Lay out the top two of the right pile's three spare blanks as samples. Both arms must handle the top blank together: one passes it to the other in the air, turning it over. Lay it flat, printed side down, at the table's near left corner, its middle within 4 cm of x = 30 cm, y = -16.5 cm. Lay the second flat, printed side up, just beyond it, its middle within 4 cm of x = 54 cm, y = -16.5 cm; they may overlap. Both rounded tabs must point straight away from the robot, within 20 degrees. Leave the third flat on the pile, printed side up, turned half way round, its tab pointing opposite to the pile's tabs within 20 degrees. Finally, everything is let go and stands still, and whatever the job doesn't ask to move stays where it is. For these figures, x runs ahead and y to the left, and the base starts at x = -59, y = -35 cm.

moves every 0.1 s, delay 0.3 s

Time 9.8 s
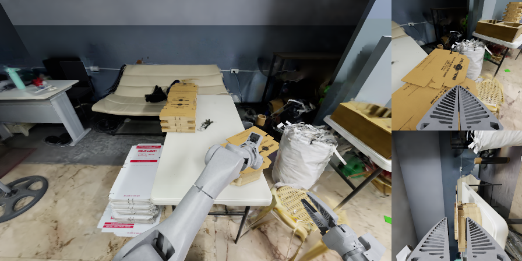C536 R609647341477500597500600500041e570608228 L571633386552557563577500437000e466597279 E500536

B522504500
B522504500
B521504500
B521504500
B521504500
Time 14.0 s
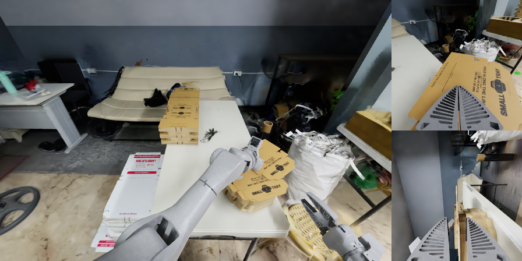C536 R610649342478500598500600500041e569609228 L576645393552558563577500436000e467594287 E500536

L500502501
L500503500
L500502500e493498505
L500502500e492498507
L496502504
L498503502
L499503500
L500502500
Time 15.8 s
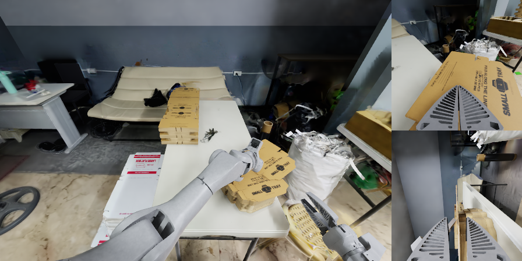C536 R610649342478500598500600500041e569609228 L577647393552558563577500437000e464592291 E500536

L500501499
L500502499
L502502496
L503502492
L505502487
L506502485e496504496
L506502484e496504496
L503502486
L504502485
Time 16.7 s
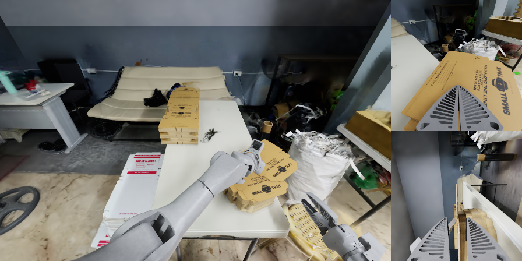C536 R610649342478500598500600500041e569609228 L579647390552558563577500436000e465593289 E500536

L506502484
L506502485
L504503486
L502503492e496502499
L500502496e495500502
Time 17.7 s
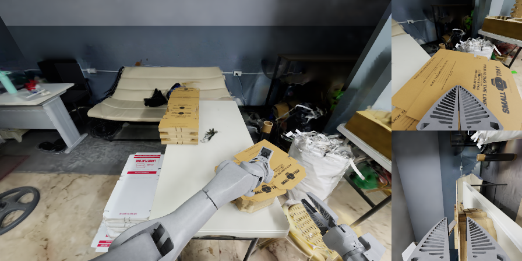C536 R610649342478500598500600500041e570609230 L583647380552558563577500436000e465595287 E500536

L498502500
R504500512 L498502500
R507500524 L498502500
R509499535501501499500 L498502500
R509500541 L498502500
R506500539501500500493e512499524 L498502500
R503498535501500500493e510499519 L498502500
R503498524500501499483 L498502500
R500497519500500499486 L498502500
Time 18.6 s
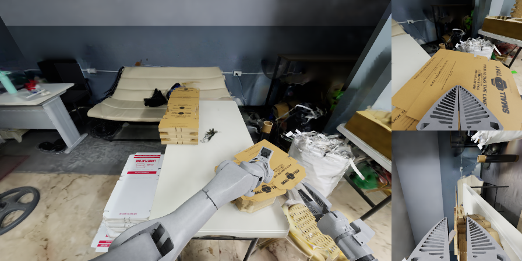C536 R613650355479500598500600500039e573610238 L583647380552558563577500436000e465595287 E500536

R499497511501500500476 L498502500
R500498506501500500483 L498502500
R500499502 L498502500
R500499502 L498502500
L498502500
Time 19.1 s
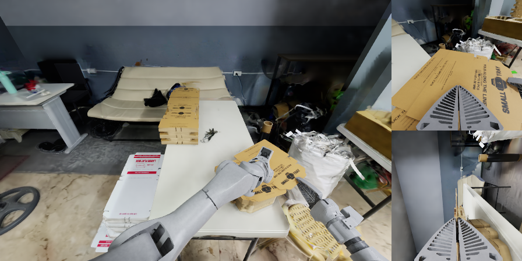C536 R613650365479500598500600500002e575609244 L583647380552558563577500436000e465595287 E500536

L498502500
L498502500
L499502500
L499502499
L499502499
L494490499501500500500
L490478498502501500500
L478468494507503502500
L468466490511505503500
L456471485516508506500
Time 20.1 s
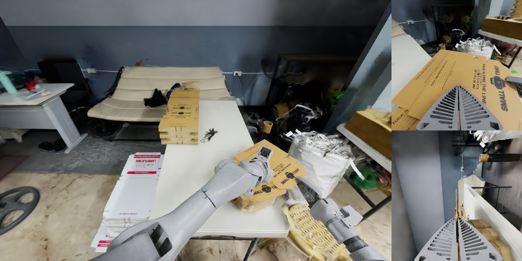C536 R613649365479499598500600501001e576609245 L581645380552558563577501436000e462595286 E500536

R500499499 L449475481520511507500
R500493499 L444479479521511508500
R499487498 L443479480522511507500
R493476496500498501500e496501485 L444483478523512507514
R486469495500495501500e498500483 L443488477523513508507
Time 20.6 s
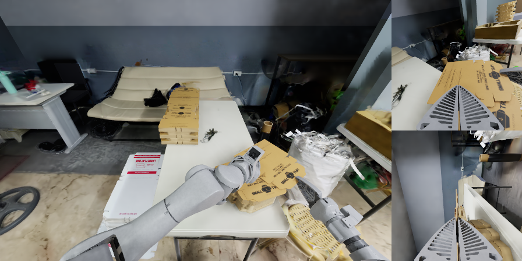C536 R613649366478499598501600501001e575609244 L563629373557545568566524429000e438597283 E500536

R471469493499490499500 L442495476523513509508
R462466492500487499500 L441498476524513509500
R453470491500484500500e514497488 L442502473523514509510
R449476491500481500500e521495488 L441503474523514509508
R447487488499480499500 L441503474523513509511
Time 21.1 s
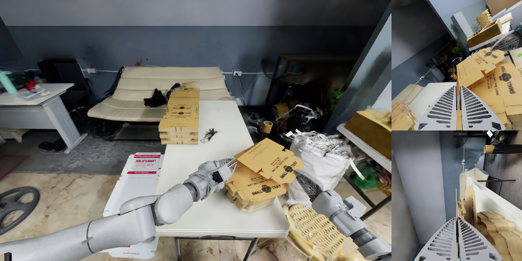C536 R602633364466499594500600501001e576609240 L532620361569522569542565437010e398579273 E500536

R445490489499480499500 L441503473523513508508e480462482
R443489490500479500500 L442503473522514508511e486469486
R444487490500479500500e528491504 L443506470521514509508
R447488490500480500500e530489506 L444503473522513508511
R449492490500480499500 L444501475522513508508
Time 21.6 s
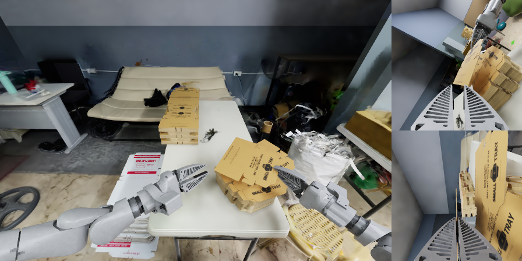C536 R576626360438500579500600500001e583608239 L506619352581506558521590462025e382559265 E500536

R449489492501480499500 L452501480518511507508
R448488493501480499500 L460499485515509505505
R457489494500483499500e519488524 L480499491508505503500
R466488497501486499500e515489523 L494499498e500503493
R485492501501493499500 L501498498e500505493
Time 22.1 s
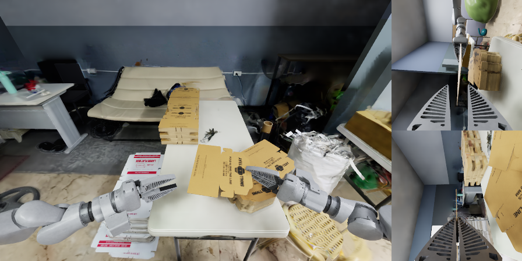C536 R542621353412500547499600500001e594603246 L477619338593499538501600499041e380550263 E500536

R499495503 L502511488496501500500
R501498501 L502506493
L501502496
L501500498
L501500498
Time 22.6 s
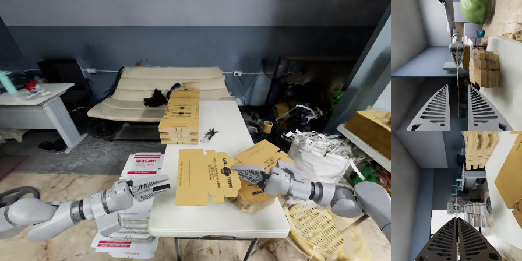C536 R534619353407500536500600500001e599600254 L476619338593499537500600501041e380551262 E500536

L501501498
hold
hold
hold
hold
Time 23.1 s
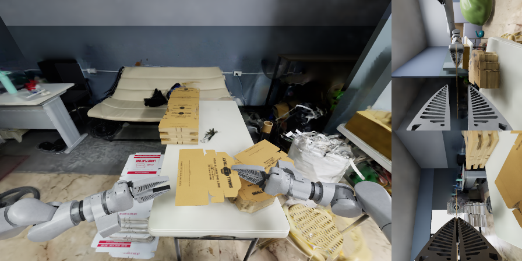C536 R534618353407500536500600500001e599600254 L476619338593500537500600501041e380551262 E500536

L506499501500500499496
L512498503
L517496505500499500489
L519494508500498499492
L516495506500499499481e501509493
L512496505500499500484e501510492
L508504496498499499482
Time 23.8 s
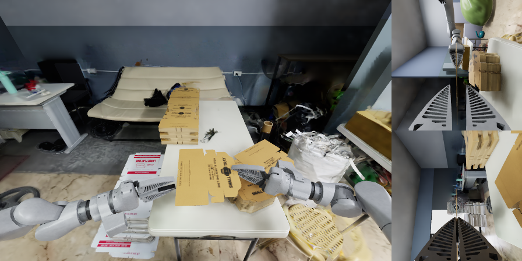C536 R534618353407500536500600500001e599600254 L482619339593500537501600500028e380552261 E500536

L504502497499500499489
hold
hold
hold
hold
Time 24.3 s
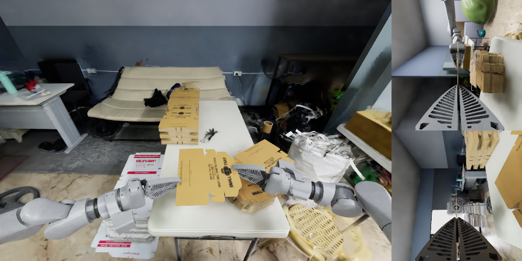C536 R534618353407500536500600500001e599600254 L486618340593499538501600500001e380555259 E500536

hold
hold
hold
hold
R499501499500500500514
R499501499500500500514
R499501499500500500511
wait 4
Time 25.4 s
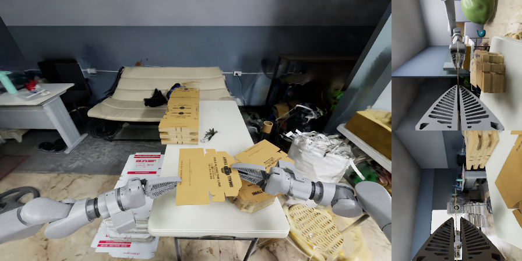C536 R534618353407500536500600500014e599600253 L486618340593499538501600500001e380555259 E500536

R503500498500501500516
R505500497500503500516
R516500491500508500512 L499500499498499499500
R526501485500512500505e516492446 L499500499497498498500
R537507480499516500505e518486431 L498501495490496495500e499504488
R548513479498519499500 L496501493484493491500e498503484
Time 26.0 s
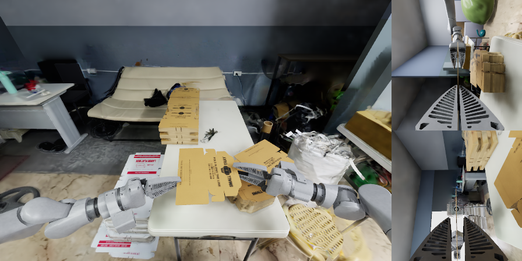C536 R537617352409499541500600501031e599600246 L485617341592499538501600500001e380555259 E500536

R553515484498521500500 L496506482477491487500
R554516490498521501500 L494505483475490486500
R557515494499521501500e485494459 L492505484474489486500
R559513497499522501500e482496466 L493506484474489487500
R559514501499522501500 L493507483474489487500e498486491
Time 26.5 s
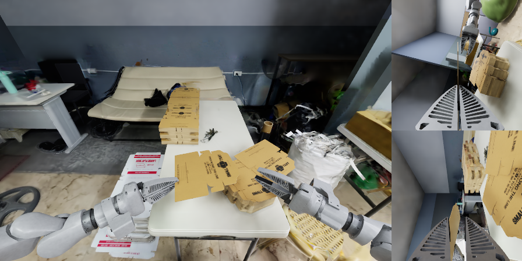C536 R562621346428500569501600501035e600596219 L483616338586496551521594472001e379553254 E500536

R558515503500521501500 L493506484474489486500e499488487
R556518513500520501500 L494516475472490483500
R553521521500520501500 L495516475474490481500
R549522529500519500500 L494510484478489480500
R545525532500518500500 L493509488480488478500e501523466
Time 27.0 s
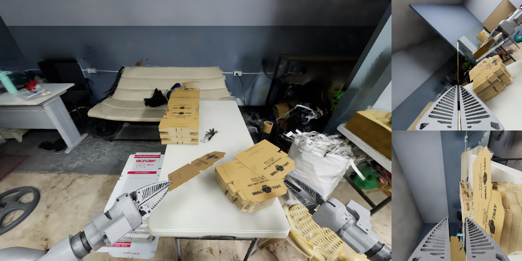C536 R592628349459499591500600501035e590597208 L478618332572501569553563444001e379549249 E500536

R536529531500517500500 L492508490481488477500e503526459
R527534529500517500500 L489512487480487477500
R513534522500514501500e469516527 L490511489481487477500
R503532515501511501500e471512525 L493509490482488477500
R499518508501506501500 L494511493483489476500e508518472
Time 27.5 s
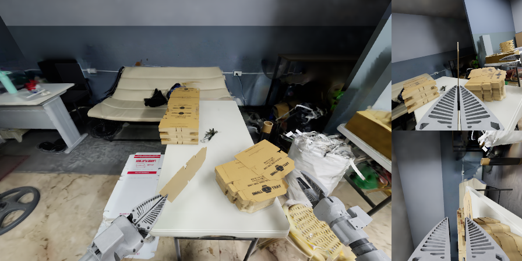C536 R612640362487500599501600500035e581603215 L475622327559503581579520442001e379556239 E500536

R499505504 L496514494484490475500e510520472
R500499502 L496520495485491473500
L497522499487492473500
L497520504488491473500
L498521504488492473500
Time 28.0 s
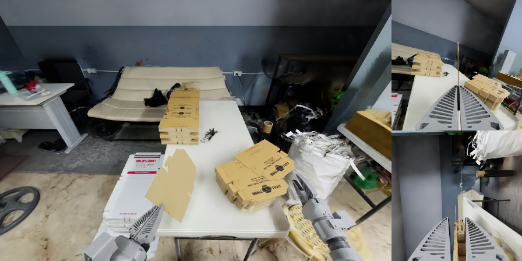C536 R614651366500500600500600500035e572608222 L472630322545509589585466460001e383565227 E500536

L499522503489493473500
L500524502489493473500
L504531500488494472500
L506536500488495471500
L507540500489497471500
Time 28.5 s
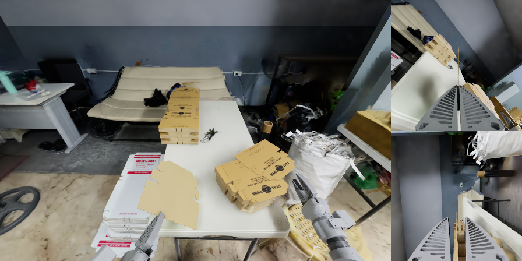C536 R614650367500500600500600500035e572608223 L470643322537510593560422485001e390577223 E500536

L508542500490497471500
L506536501491497475500e518518496
L506529502492498479500e515515498
L504517500496499488500
L502504501499500496500
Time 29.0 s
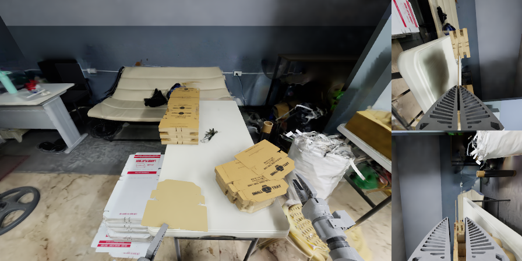C536 R614651367500500600500600500035e572608223 L472664322535511593510401508001e398586221 E500536

hold
hold
hold
hold
R499498511 L498505500
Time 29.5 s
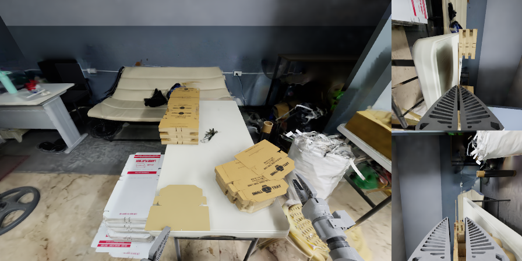C536 R614651367500500600500600500035e572608224 L473668322535511593500401512001e401590221 E500536

R500497522 L497509500
R501497530500499500500 L496511501500501500500
R501497532 L497512500
R500498526500500500484 L498509500500501500514
R500499519500500500484 L499506500500501500513
R502500511500500500475 L500504500500501500531
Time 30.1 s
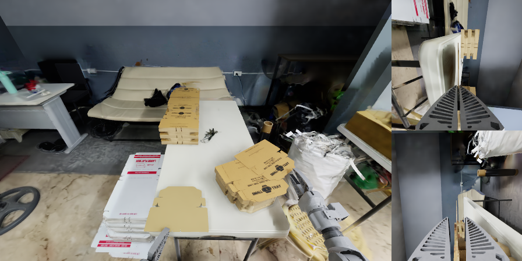C536 R614650377499500600500600500035e573609230 L471673322536512593500401512001e402590222 E500536

R502500505500500500483 L500503500500500500523
L501502499500500500534
L501502499500500499525
L500502499501500499526
L501503500501500500516
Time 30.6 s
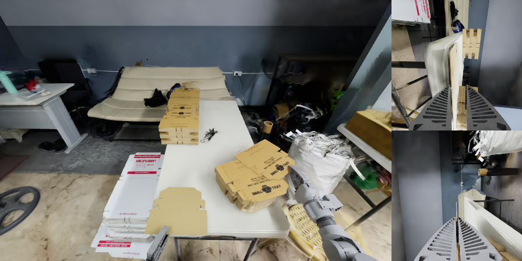C536 R614650382499499600500600501001e574610235 L471675322537512592501401513039e402591223 E500536

L501502500500500500508
hold
hold
hold
hold
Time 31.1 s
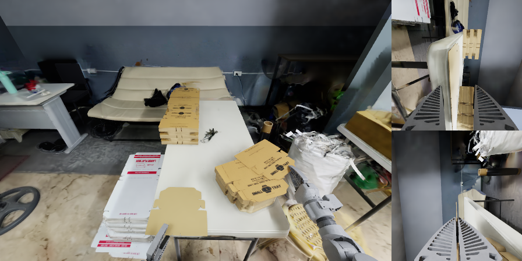C536 R614650382499499600500600501001e574609235 L471676322537511592500401512070e403592223 E500536

R499491499 L498499489
R499483499 L495498478
R499473496501499500499 L491488475500500500493
R496468493500497500499 L488477477500500501493
R483468489500491500499 L486461486500501501481
R472470485500485500499 L486451493499502500485
R462475481500480500499 L494450505500509500489
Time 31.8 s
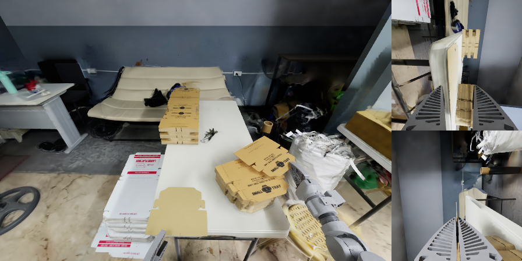C536 R612640382496500600500600500001e575609231 L469670315537511592500401512063e398586221 E500536

R454478478500476500499 L502454513501516500495e465451526
R451483477500474500499 L509457525502525499500e470451543
R451487476500473499499 L516463528501531499500
R449488476500472499499 L517464533502532500500
R449489477500472499499e531487530 L514460540504532500500e496486543
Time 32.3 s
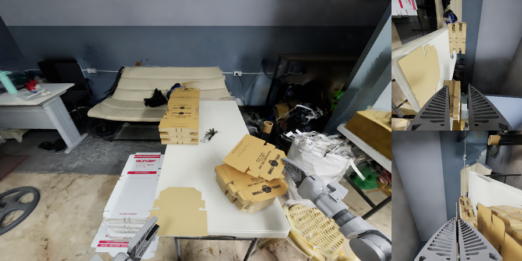C536 R590628372460499591500600500001e588604229 L467644321556507583500400509042e384567229 E500536

R450489478500473499499e528486535 L512457544505531499500e503509536
R451487479501473500499 L512456546505532498500
R453487480501473500499 L511455547506528498500e517528561
R454484482501474499499 L510452549506526497500e522521574
R454482483502475499499e515481546 L507462538504516497500e517510556
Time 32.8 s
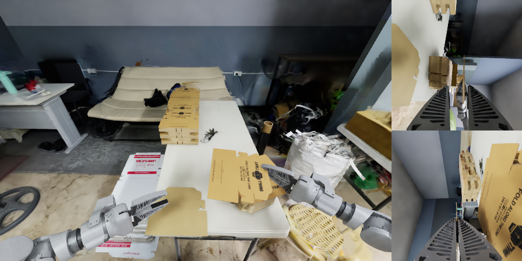C536 R563625360423500564499600499001e602598240 L474631333588505546502400506042e380558249 E500536

R454482484502475500499e510480549 L503472528503507498500e509501533
R466484491503479499499 L500485515503501499500
R472481496504483500499 L500498503
R484486500503491501499
R495490505
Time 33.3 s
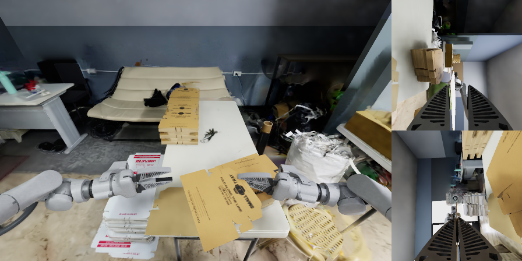C536 R537623346402501520500600498001e608592261 L477618346598500521500400500042e386565269 E500536

R499497502
Re503497500
Re503497500
R501498503
R500498502
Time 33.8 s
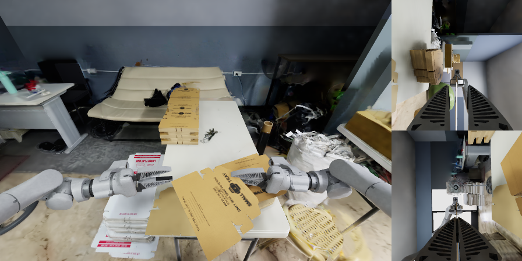C536 R531619344400500508500600500001e607589270 L477618346598500521500400500042e386565269 E500536

hold
hold
hold
hold
hold
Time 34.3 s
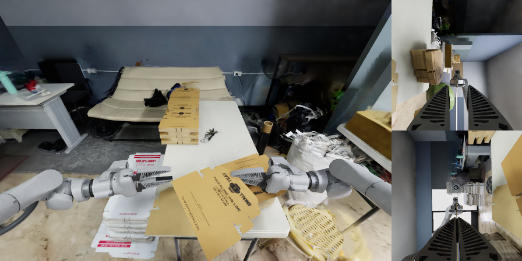C536 R531619345400500509500600501001e608589270 L477618346598500521500400500042e386565269 E500536

hold
L505500496500502500500
L510501492500505500500
L516499490500507500487
L518497490500507500487
L516497490500506500479
